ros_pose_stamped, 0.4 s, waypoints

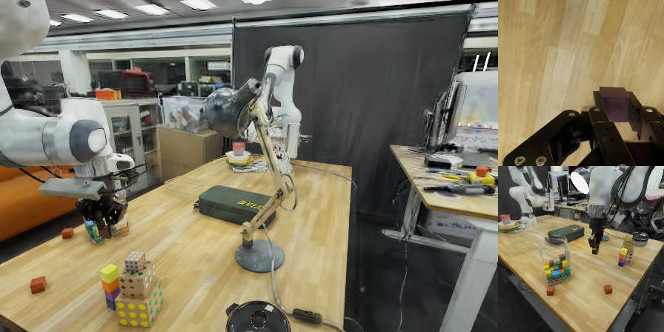R 478 128 114, 2 1 -100, -36 93 0, 26. Camera 155 -488 490, 83 46 -30, 49 -87 2
pose: {position: {x: 0.4783, y: 0.1282, z: 0.1144}, orientation: {x: -0.182, y: 0.983, z: 0.004, w: 0.010}}
gripper: {position: 0.0256}

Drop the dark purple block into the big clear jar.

pose: {position: {x: 0.5347, y: 0.2293, z: 0.2439}, orientation: {x: -0.033, y: 0.999, z: 0.000, w: -0.002}}
gripper: {position: 0.0000}
